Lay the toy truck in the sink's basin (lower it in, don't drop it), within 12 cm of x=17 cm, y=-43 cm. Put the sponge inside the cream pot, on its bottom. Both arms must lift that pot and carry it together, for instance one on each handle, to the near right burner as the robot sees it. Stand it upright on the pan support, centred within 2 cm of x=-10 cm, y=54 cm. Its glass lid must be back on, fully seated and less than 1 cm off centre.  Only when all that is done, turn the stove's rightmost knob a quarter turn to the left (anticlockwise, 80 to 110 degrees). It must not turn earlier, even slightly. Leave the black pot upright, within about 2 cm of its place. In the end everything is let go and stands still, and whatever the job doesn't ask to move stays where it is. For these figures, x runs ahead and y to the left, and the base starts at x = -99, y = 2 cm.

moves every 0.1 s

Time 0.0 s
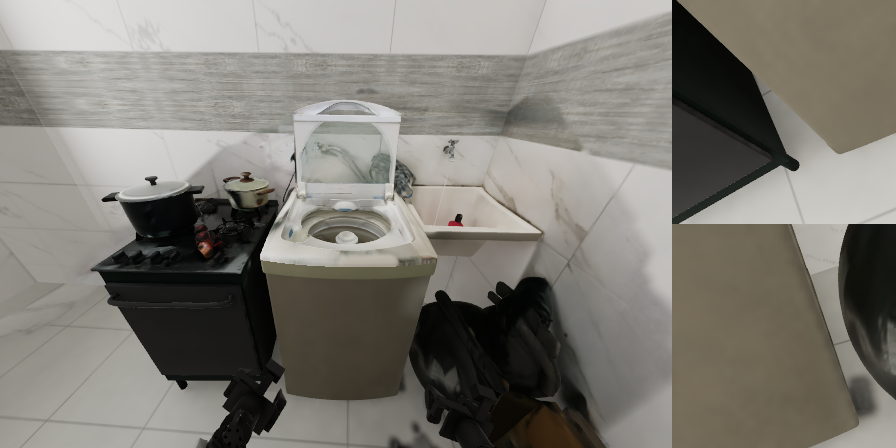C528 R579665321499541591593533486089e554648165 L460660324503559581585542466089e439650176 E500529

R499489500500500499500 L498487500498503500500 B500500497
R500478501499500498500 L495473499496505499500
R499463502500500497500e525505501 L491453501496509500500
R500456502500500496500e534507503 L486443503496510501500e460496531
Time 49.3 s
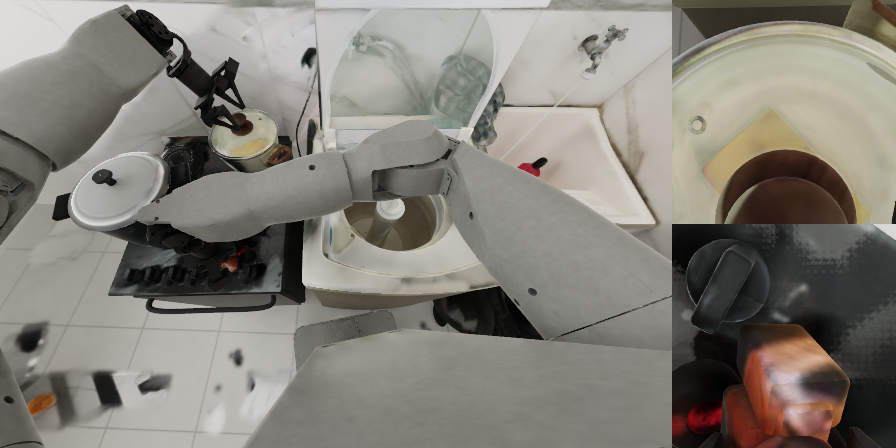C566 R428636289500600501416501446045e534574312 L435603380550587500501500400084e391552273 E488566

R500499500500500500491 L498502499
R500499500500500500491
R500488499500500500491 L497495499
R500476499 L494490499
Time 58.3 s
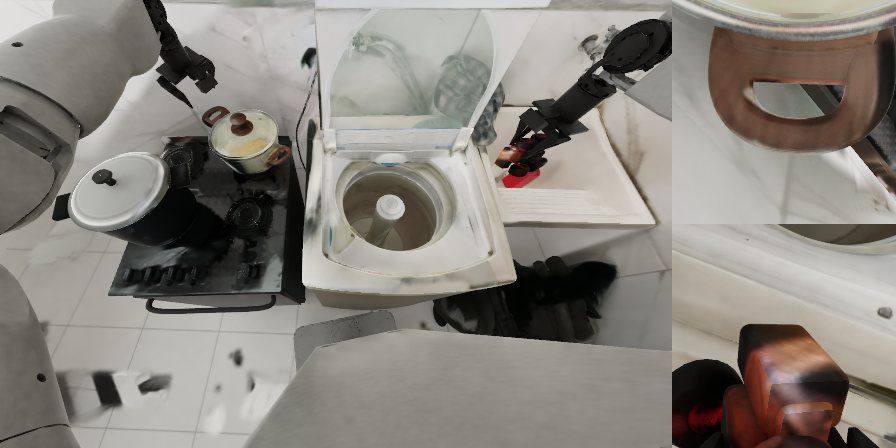C566 R617599348485599494466500594045e673545254 L403602402495598518441512420088e402549284 E488566

R526505510500504500490
R529505512499504500490
R536506516499506500490
R527505512500505500490
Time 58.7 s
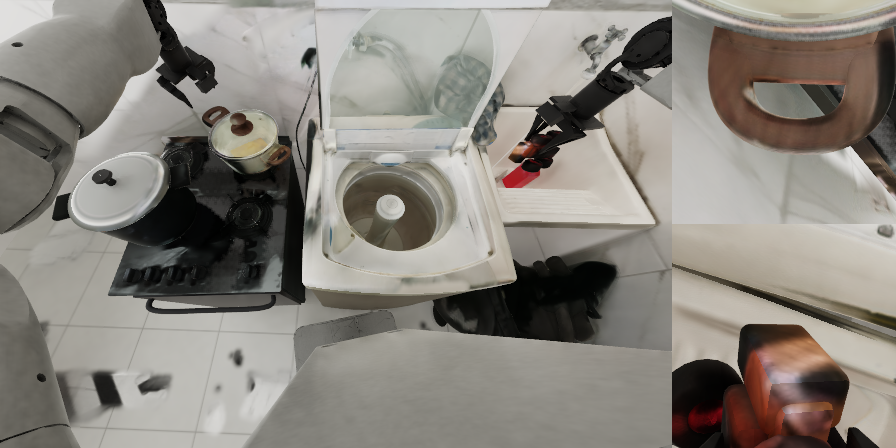C566 R629600353485599495472500596045e674545253 L403602402495598518441512420088e402549284 E488566

R524507512500504500490
R527508515500504500490
R534510519500506500490
R524508513500505500490
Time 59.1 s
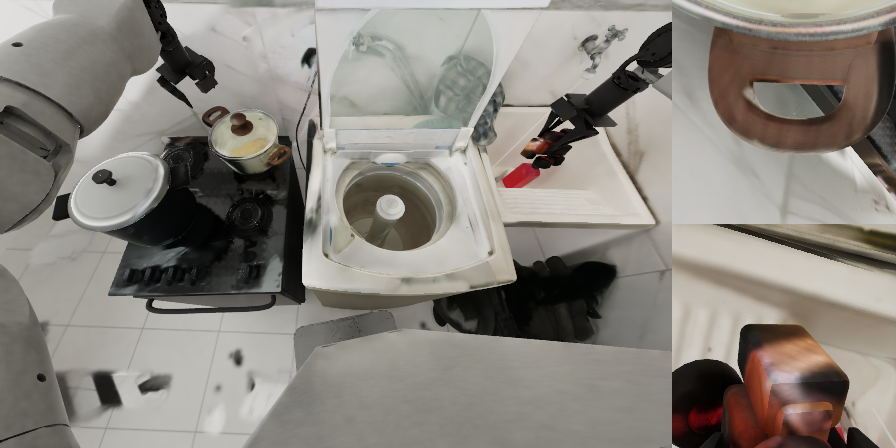C566 R641602358484599497479500598045e673545254 L403602402495598518441512420088e402549284 E488566

R520510515500504499490
R522513518501504499490
R527516523502506499490
R520513515501504499490
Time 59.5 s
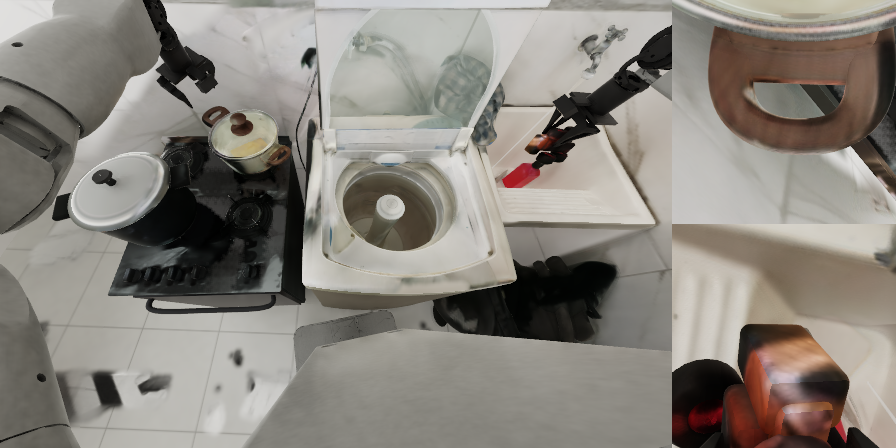C566 R649606364485599500486498599045e672546257 L403602402495598518441512420088e402549284 E488566

R518515516501504499490
R518518521502504499490
R519520523502505499490e492511516
R515518516501503499490e493511513
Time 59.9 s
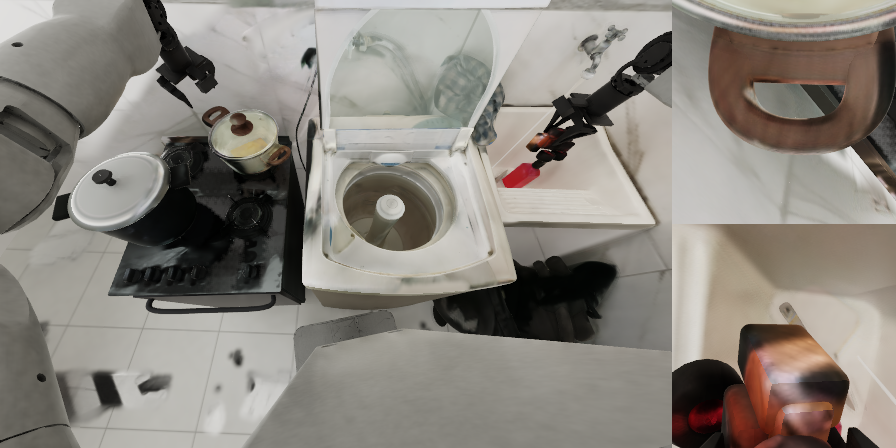C566 R656610371486599503491495600045e671547261 L403602402495598518441512420088e402549284 E488566

R513519515501503499490e493510512
R515523514500504498490e493509512
R511521509499503498490
R504513506
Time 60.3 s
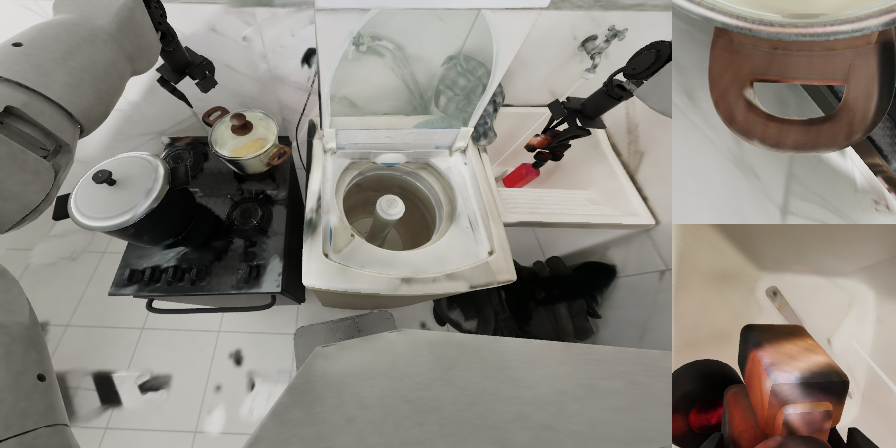C566 R661616375488599505496495600045e669550264 L403602402495598518441512420088e402549284 E488566

R503508507501501500490
R504505507
R504506505
R505506505501501499490
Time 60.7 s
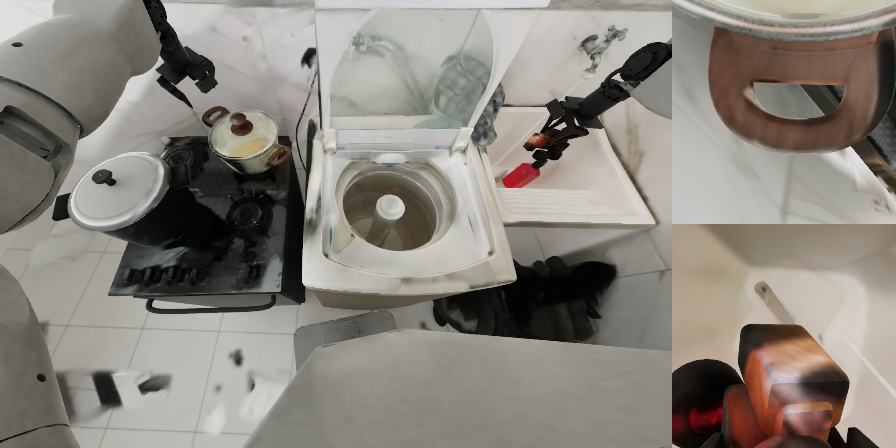C566 R662618378488599506497493600045e668550266 L403602402495598518441512420088e402549284 E488566

R504507505
R502506504
R500505502
R500503500
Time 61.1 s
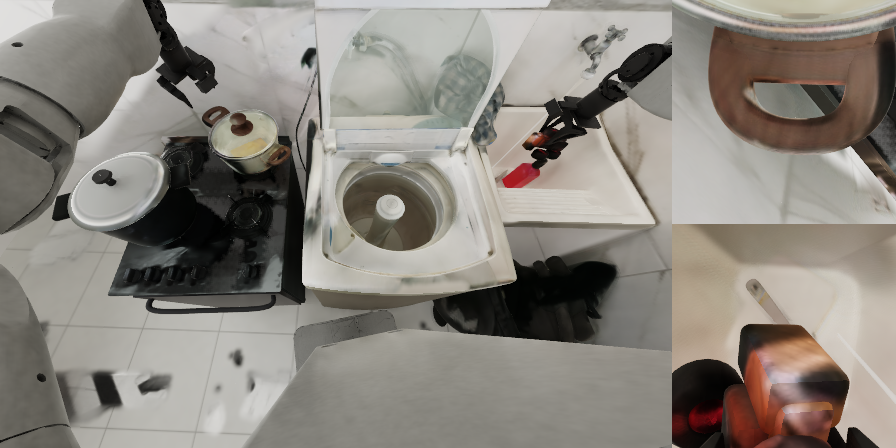C566 R663619379488599508498492600045e667551267 L403602402495598518441512420088e402549284 E488566

R500502500
R501502500
R501502499
R500502500
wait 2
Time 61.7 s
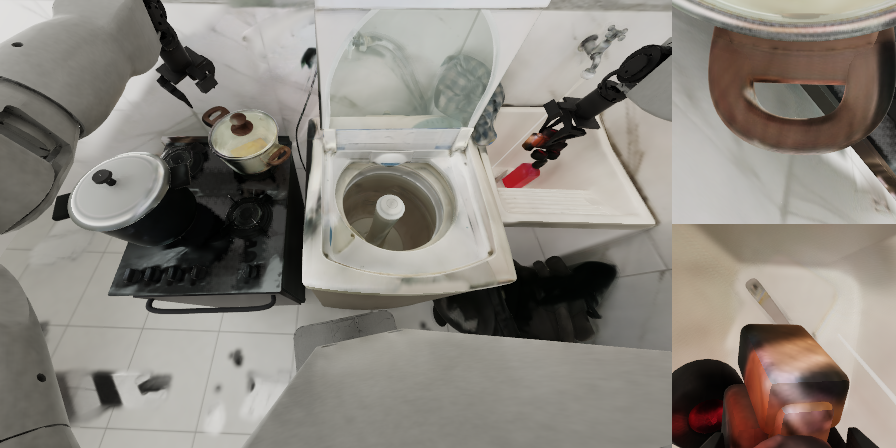C566 R663619380488599508497492600045e667551268 L403602402495598518441512420088e402549284 E488566

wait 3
R502513504
R503527508
R502538508
R500541507
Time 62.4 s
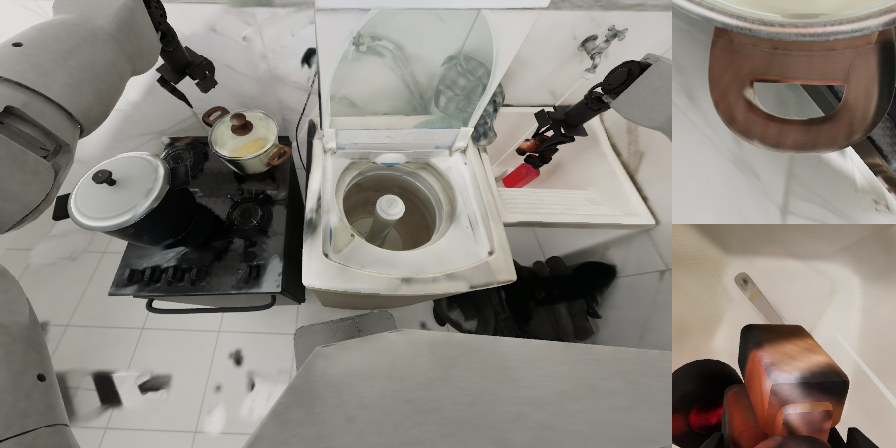C566 R665629382489599508497491600045e664554271 L403602402495598518441512420088e402549284 E488566

R499532507
R499530507
R499533506
R500531504
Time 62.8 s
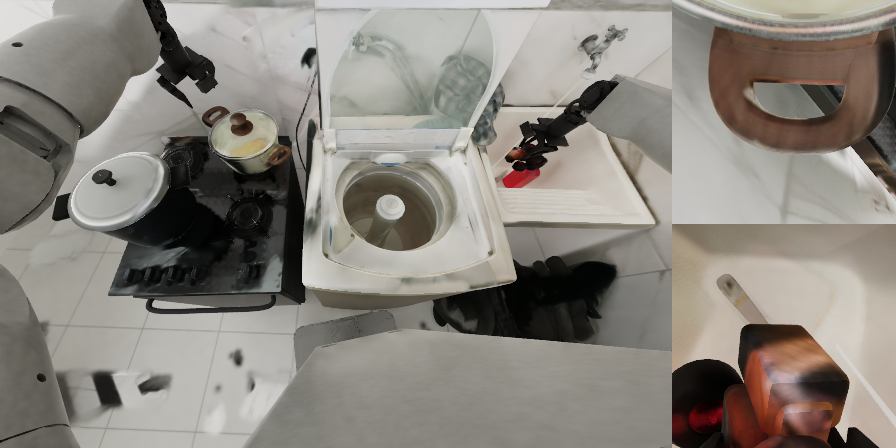C566 R666642385490599508497491600045e660559276 L403602402495598518441512420088e402549284 E488566

R497534501
R497535502
R497531503
R497533501e487520508
